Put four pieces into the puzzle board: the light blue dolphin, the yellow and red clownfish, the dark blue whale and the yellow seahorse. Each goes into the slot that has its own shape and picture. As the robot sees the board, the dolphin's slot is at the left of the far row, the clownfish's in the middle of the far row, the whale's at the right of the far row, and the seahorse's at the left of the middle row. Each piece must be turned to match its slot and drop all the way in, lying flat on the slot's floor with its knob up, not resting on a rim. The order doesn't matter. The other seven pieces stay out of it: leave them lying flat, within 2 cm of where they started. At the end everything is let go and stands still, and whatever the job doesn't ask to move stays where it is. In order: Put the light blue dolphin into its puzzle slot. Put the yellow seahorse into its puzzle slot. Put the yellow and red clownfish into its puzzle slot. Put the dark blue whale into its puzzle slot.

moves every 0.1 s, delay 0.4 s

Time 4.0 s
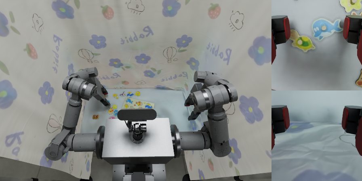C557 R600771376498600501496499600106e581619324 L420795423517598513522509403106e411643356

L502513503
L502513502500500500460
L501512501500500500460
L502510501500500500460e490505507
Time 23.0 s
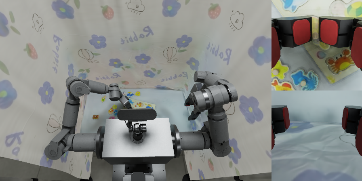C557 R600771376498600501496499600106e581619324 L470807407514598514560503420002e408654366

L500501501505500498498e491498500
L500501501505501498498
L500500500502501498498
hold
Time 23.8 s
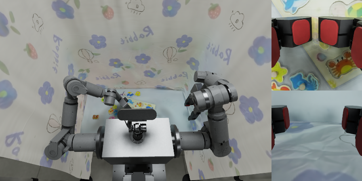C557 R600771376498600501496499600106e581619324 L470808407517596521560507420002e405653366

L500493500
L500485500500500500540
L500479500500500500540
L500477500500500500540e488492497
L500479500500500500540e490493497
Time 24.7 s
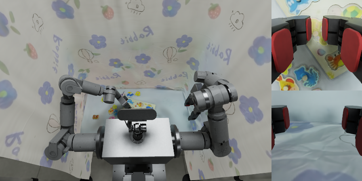C557 R600771376498600501496499600106e581619324 L470799406517596521559507420059e401649364

hold
hold
hold
L500494500
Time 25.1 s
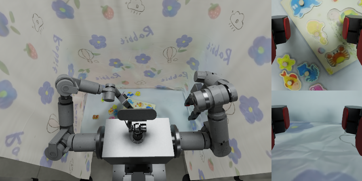C557 R600771376498600501496499600106e581619324 L470794407517596521560507420106e399647363

L499488500
L500485500
L500485501
L500491500e503491493
L500497500e505493494
hold
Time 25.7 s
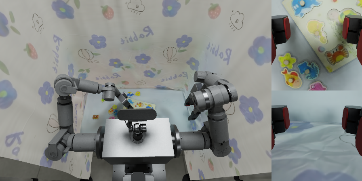C557 R600771376498600501496499600106e581619324 L470791407517596521560507420106e398645362

hold
hold
hold
L499501499e501499499
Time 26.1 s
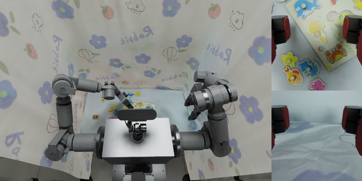C557 R600771376498600501496499600106e581619324 L470788407517596521560507420106e398643360

L496503497500502501500e501499499
L492505494499503502500e502499499
L488507491497504503500e502498498
L484509489496504503500e503497497
L481511486496505504500e503496496
L479511484496506504500e504496496
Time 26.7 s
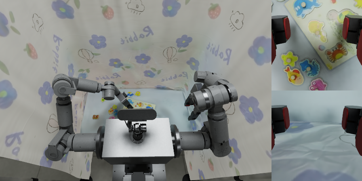C557 R600771376498600501496499600106e581619324 L469788406517596520559507419106e398642360

L478512482495507503500e504495495
L477511483495507503500e504495495
L477510482495507503500e505495495
L477508482495507502500e505494494
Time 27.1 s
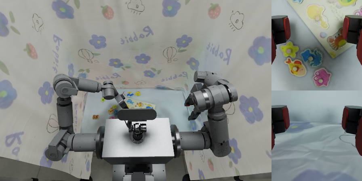C557 R600771376498600501496499600106e581619324 L462792401513598514552505415106e400641358

L478507483495507501500e506494493
L480506485496507501500e507494493
L482504487497506500500e507494493
L484502489497506499500e506494492
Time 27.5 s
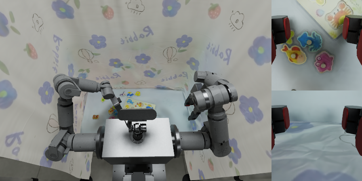C557 R600771376498600501496499600106e581619324 L452797393510599506542501409106e402639356

L486501493498506499500e506495493
L487500496499505498500e507495492
L489499499500505497500e507494492
L490498502501504497500e507495492
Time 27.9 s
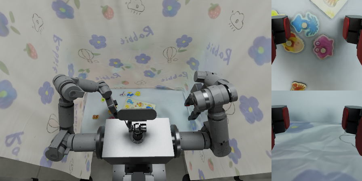C557 R600771376498600501496499600106e581619324 L444799387510600499532496405106e404636353

L492497506502504498500e506495492
L492496509503504498500e506495492
L493495511504504497500e506495492
L493495512505503498500e505495492
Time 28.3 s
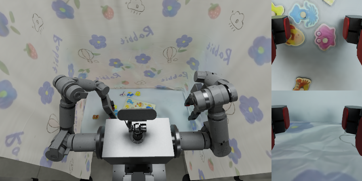C557 R600771376498600501496499600106e581619324 L439799386512599498524495403106e407634350

L494495513505502498500e505496493
L494494514505502498500e505497494
L494495513504502499500e504497495
L495495512504501500500e504498496
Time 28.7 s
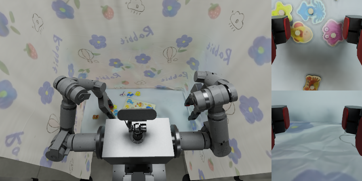C557 R600771376498600501496499600106e581619324 L435798390515599502518499402106e409633347

L496496510503501500500e503498496
L497497508502501499500e502499497
L498498504e501499498
Le500499499
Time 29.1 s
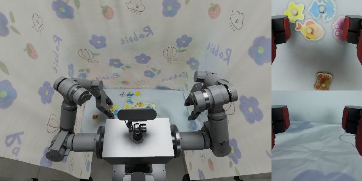C557 R600771376498600501496499600106e581619324 L433795395517598508514505401106e411631345

hold
hold
hold
hold
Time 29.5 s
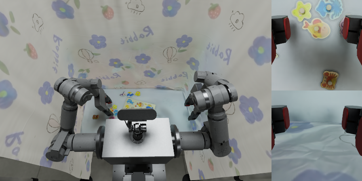C557 R600771376498600501496499600106e581619324 L431794398518598510513508401106e412631344

L503506501
L505511502
L503513501
L501513500
L501514500e494506509
L502514501e493507510
L502513501501500500460
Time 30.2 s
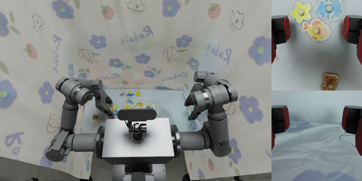C557 R600771376498600501496499600106e581619324 L432797398518598510513508401106e412633346

L502512501501500500460
L502510501500500500460
L502509500500500500460
L501507500500500500496
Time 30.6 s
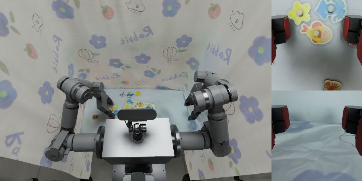C557 R600771376498600501496499600106e581619324 L433802399518598511513508401075e412635349

L501504501500500500477e494503505
L501506501e493503506
L501506501
L500505500
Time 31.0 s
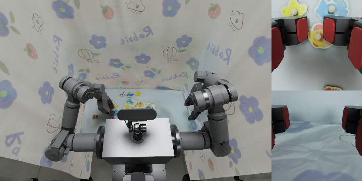C557 R600771376498600501496499600106e581619324 L434806399518598511514509401013e412638352

L500503500
L500498500
L500495500
L500483500
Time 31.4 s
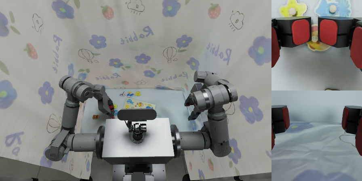C557 R600771376498600501496499600106e581619324 L434809399518598511514508401002e411639354

L500473500
L500468501
L500468501e486481483
L500481501e488489491
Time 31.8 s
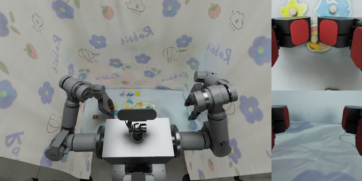C557 R600771376498600501496499600106e581619324 L434807399518598511513508401002e410638353

L499494501
hold
hold
hold
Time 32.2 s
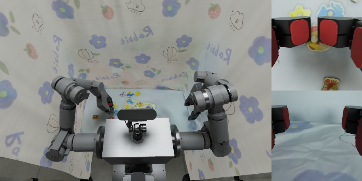C557 R600771376498600501496499600106e581619324 L435795399518598511514509401002e408632347

hold
L501501500e501501501
L501501500499499500499e501501501
L502501500499498500499e501502502
L504502500498496500499e501503503
L505502501498494500499e501504505
L505503501497493500499e501505505
L505504502497493500499e502506507
